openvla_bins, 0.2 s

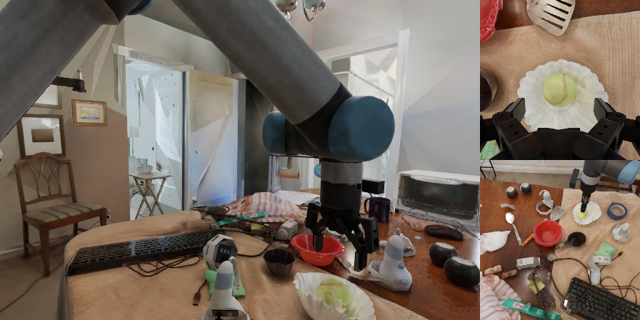R 197 196 476, -1 100 9, 55 8 -83, 85. Camera 354, 2 -100 -9

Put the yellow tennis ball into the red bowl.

128 129 128 128 123 126 254
